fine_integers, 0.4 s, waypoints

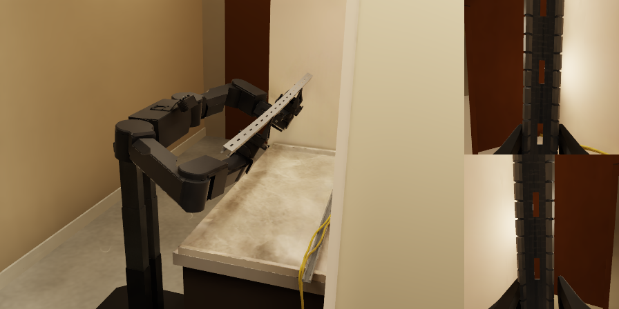R 510 -60 349, 42 27 87, -90 0 44, 26. L 510 351 349, 42 -30 86, 90 -1 -44, 26. Base. Camera 944 -1593 805, -32 88 -34, 94 34 0
50989,-5979,34911,1434,5689,15975,2616,50955,35070,34913,-1198,5974,-16079,2628,0,0,0

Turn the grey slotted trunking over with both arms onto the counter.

52011,-6173,34595,-753,3180,15781,0,52070,35339,34737,1281,3625,-15765,0,-24,4,-2
